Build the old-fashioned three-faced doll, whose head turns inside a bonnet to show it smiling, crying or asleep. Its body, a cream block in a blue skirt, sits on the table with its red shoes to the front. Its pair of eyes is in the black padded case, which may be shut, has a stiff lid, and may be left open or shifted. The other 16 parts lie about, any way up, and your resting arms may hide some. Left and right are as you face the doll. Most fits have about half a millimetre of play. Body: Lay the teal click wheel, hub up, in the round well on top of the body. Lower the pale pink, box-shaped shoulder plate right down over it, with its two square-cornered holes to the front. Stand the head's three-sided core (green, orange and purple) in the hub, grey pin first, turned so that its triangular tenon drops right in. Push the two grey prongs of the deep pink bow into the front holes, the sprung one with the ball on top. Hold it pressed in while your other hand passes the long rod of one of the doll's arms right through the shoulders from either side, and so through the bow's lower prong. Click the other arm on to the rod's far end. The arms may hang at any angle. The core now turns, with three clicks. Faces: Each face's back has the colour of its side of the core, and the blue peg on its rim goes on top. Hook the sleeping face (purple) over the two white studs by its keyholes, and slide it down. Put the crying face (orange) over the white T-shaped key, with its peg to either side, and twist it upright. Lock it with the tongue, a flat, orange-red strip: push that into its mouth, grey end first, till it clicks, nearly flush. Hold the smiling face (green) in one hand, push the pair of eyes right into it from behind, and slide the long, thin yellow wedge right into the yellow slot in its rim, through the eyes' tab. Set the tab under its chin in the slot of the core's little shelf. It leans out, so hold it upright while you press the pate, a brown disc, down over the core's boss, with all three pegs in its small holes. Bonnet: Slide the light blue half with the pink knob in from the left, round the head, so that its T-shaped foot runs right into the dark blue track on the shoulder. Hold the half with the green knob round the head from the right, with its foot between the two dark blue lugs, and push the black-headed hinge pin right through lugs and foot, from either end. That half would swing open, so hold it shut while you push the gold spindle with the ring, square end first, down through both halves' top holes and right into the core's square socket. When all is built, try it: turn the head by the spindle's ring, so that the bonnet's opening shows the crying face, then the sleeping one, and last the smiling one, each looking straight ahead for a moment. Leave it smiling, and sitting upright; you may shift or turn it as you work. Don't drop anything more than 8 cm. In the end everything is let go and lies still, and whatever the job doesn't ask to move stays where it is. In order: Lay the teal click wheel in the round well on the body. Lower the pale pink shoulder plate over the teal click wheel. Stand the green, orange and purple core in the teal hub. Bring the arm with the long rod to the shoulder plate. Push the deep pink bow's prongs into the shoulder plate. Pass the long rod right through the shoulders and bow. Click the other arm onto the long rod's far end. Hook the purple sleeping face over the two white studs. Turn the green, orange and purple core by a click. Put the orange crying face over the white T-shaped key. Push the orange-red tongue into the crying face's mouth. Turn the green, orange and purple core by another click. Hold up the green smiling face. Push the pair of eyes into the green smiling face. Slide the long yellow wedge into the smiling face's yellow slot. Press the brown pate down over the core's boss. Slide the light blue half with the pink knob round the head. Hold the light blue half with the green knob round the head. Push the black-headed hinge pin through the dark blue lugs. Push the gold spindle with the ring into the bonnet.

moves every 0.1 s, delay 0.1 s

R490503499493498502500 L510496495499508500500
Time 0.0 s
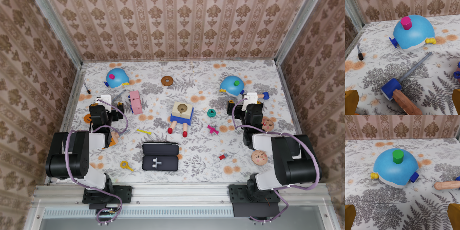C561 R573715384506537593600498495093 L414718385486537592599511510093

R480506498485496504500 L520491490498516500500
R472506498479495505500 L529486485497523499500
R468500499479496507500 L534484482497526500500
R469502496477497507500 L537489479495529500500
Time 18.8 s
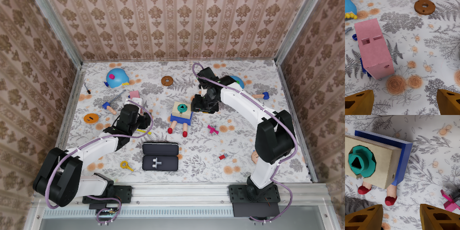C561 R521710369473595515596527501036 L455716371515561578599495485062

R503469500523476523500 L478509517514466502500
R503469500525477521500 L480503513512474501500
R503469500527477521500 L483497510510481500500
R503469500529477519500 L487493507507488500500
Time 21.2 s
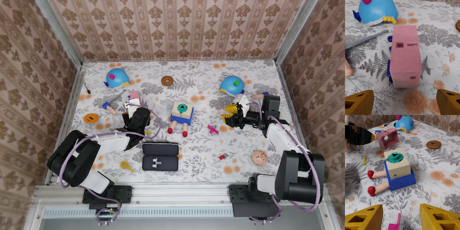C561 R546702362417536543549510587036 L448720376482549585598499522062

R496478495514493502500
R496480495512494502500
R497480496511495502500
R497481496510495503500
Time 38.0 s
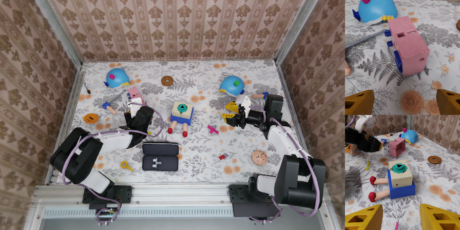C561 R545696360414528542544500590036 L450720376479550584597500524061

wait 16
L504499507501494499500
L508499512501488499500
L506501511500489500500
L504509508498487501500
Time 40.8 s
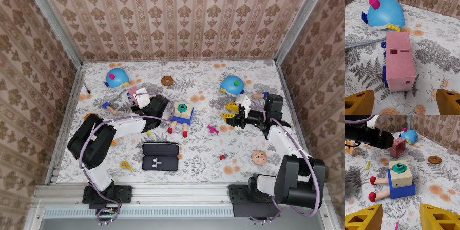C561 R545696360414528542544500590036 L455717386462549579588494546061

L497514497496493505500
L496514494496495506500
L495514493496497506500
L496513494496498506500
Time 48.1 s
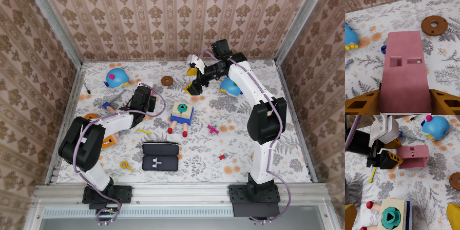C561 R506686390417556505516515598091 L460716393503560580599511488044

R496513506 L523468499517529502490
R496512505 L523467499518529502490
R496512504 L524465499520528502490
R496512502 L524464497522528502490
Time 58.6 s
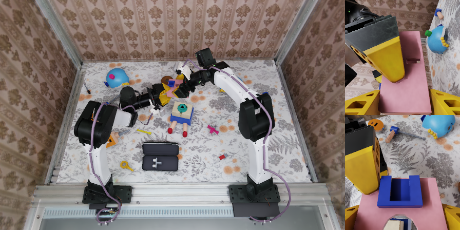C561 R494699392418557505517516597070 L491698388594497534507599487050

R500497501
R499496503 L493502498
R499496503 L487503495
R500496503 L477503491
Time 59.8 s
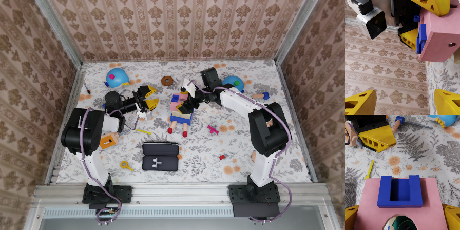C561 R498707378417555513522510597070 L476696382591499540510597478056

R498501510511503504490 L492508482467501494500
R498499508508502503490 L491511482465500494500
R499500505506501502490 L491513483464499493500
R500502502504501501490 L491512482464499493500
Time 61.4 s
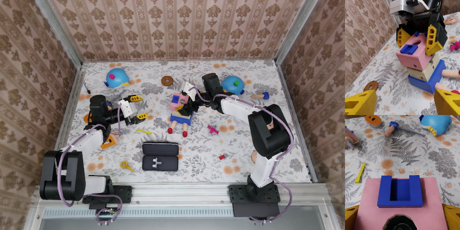C561 R498709380416550521524501597070 L464694366587520546538533414056

L495507487477498494500
L495506488478498493500
L496504489479498493500
L497503490481499494500
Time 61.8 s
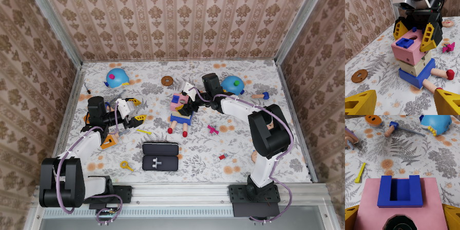C561 R498709379416550521524501597070 L462695363585525546543516411056

L499502492486500495500
L501501494490501496500
L502499497493502496500
L502498498495502497500
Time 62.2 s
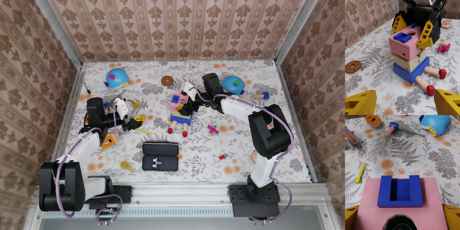C561 R498709379416549521524501597070 L461696361585527545546506411056

L502498498496502497500
L502497498496502497500
L502496499497502497500
L502496499499502498500
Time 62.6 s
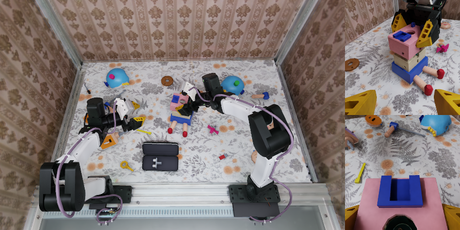C561 R498709379416549521524501597070 L461697361585528545546502411056

L502496500
L501498500
hold
hold
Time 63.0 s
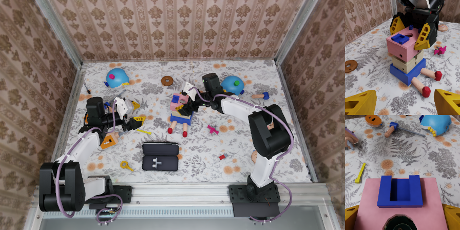C561 R498709379416549521524501597070 L462696361586527544545501411056

hold
hold
hold
hold
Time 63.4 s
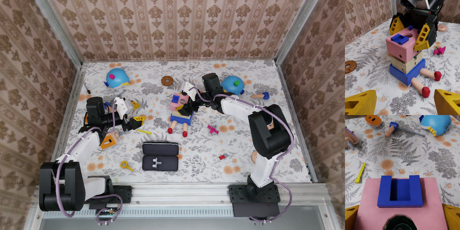C561 R498709379416549521524501597070 L462696361586527543545501410056

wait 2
R500503500
R500506500
R500507500
R500508501
R499508502
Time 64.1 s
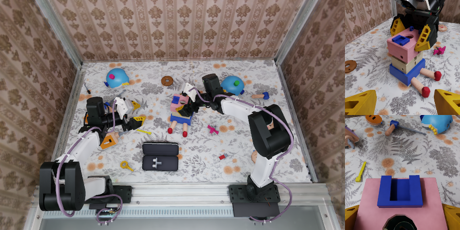C561 R498710379416550520524501597070 L462696361586527543545501410056

R499507503
R498506503
R498504504
R498503505
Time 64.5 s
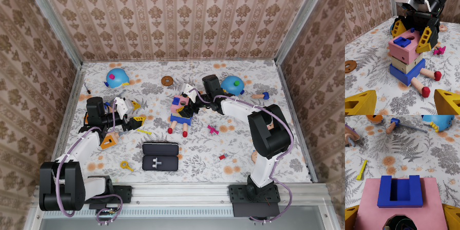C561 R498711378416551520524502597070 L462696361586527543545501410056

R497503505
R497503505
R498503505
R498505503
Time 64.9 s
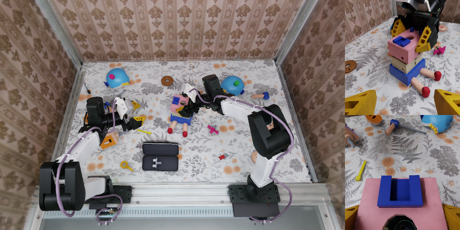C561 R498710379416550521524501597070 L462696361586527543545501410056

R499506502
R499507501
R500507500
R500505500
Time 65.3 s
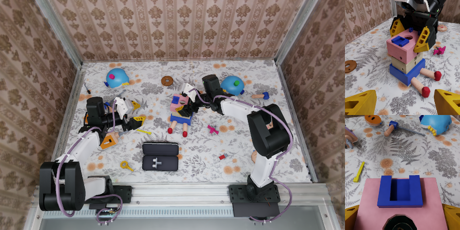C561 R498711379415549521524500597070 L462696361586527543545501410056

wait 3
R500501500
R499503500499500499490
R499504500
R499504500
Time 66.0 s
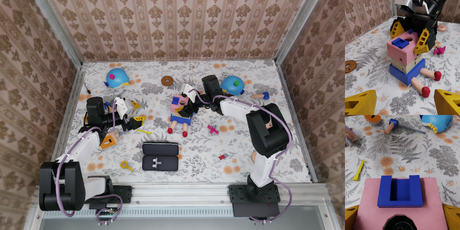C561 R498712379416550521524501597070 L462696361586527543545501410056

R499502501
R498501502
R501500502
R503499502
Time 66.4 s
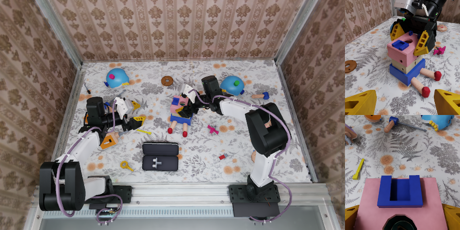C561 R498713379416550520524502597070 L462696361586527543545501410056

R501498499
R499499497
R498499498
R497499500
R499500500
R502501501
R502504501
R501507501
R502510501
R502512500
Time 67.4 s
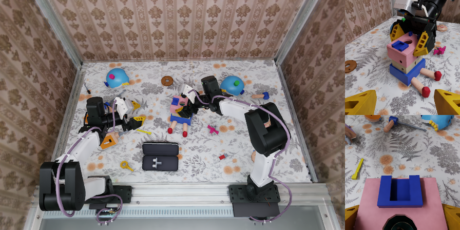C561 R498714380416550520524501597070 L462696361586527543545501411056

R501515500
R501517500
R499513500
R497507499
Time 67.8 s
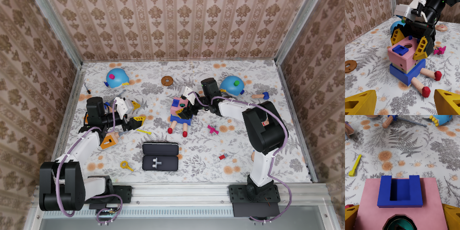C561 R498718380416551520525502597070 L462696361586527543545501411056

R500503501
R502502502
R503503501
R503502499
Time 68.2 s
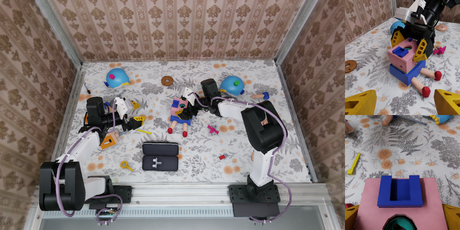C561 R498719380416551520525502597070 L462696361586527543545501411056

R501502497
R498502496
R499505497
R499507498
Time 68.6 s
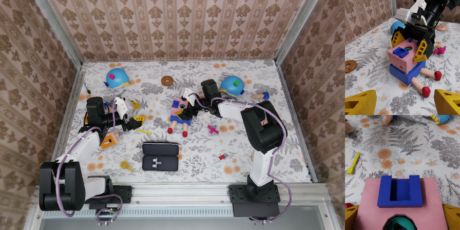C561 R498719380416550521525501597070 L462696361586527543545501411056

R500507498
R500509499
R500509500
R500508499
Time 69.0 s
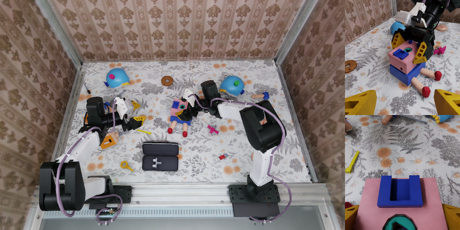C561 R498721380416550521525501597070 L462696361586527543545501411056

R500505499
R500502499
hold
hold
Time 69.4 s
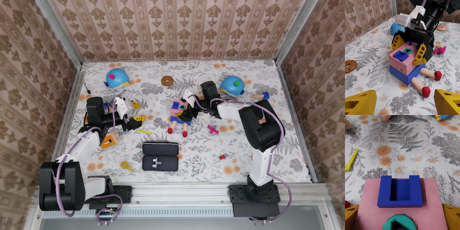C561 R498722380416551521525502597070 L462696361586527543545501411056

hold
hold
R505500501500497500490
R510499503500494500490
R514499504500491500490
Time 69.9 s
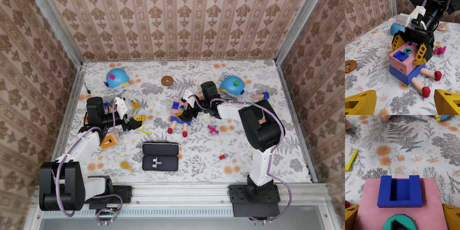C561 R498722380416550520524501597070 L462696361586527543545501411056

R516499504500489500490
R515499504499491499490
R518499505499493499490
R520499507500494499490
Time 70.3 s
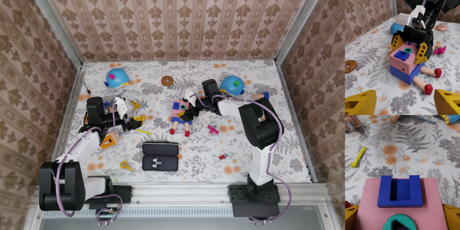C561 R498722379414549513516501599070 L462696361586527543545501411056

R522499508500495499490
R524499510500495498490
R525500511499496498490
R527500512499497498490
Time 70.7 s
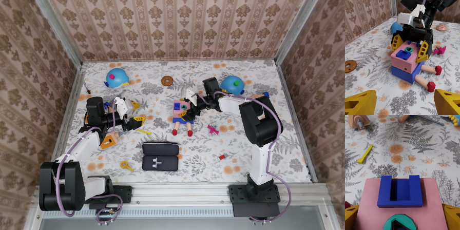C561 R500722379413549505506501600070 L462696361586527543545501411056

R526500513
R525500513
R524499514500503497490
R523500515500504497490
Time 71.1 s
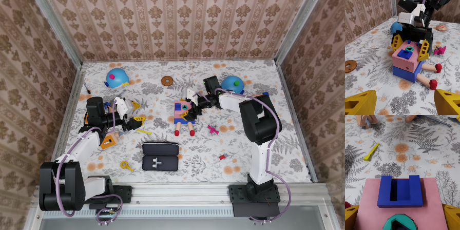C561 R500722378412548500500501600070 L462696361586527543545501411056

R523500515500504497490
R523500515499505498490
R523500515499505498490
R521500514499505498490
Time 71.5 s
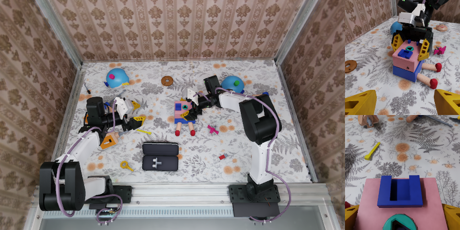C561 R501722378412548499499501600070 L462696361586527543545501411056

R517500512499505497490
R511500509500504497490
R508500508500504497490
R507500507500504498490
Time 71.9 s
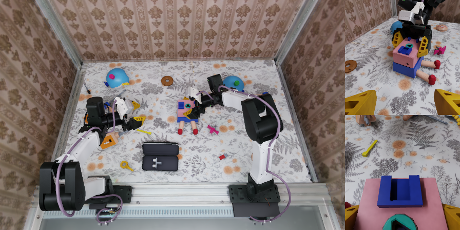C561 R504722380412548500501502600070 L462696361586527543545501411056

R506500507500503498490
R506500507500503498490
R506500507500503498490
R506500506500503498490
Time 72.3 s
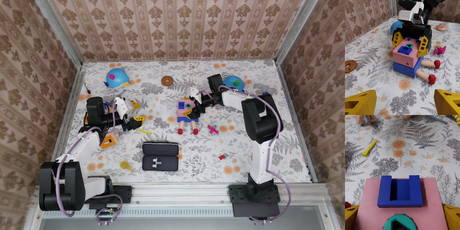C561 R505722380413549500501502600070 L462696361586527543545501411056

R505500506500503498490
R505500506500503499490
R504499505
R503500504
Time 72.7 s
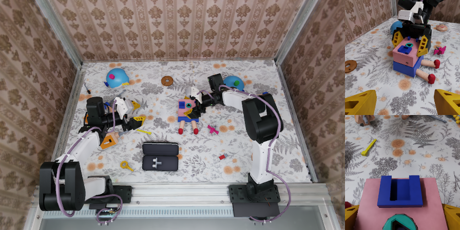C561 R505722381413549500502502600070 L462696361586527543545501411056

R502499504
R501499503
R501499503
R501499503
R501499503
R501499503
R501499503
R501499503
R501499503
R501500503
R501499503
R501500502 L497502498493496498500
R500501501 L493504496486492496500
R500501501500500500522 L490506495480488494500
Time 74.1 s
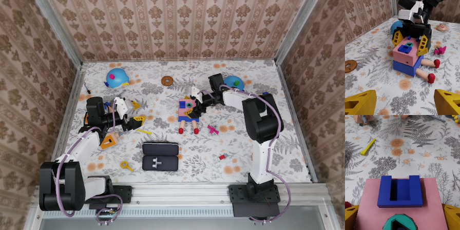C561 R506722381413549501502502600070 L462696361586527543545501411056

R500501501500501500522 L489508491476486493500
R500500501500500500520 L489512489474485493500
R490500492500497501500 L488516487472484492500
R494497492501497501500 L488518487470483491500
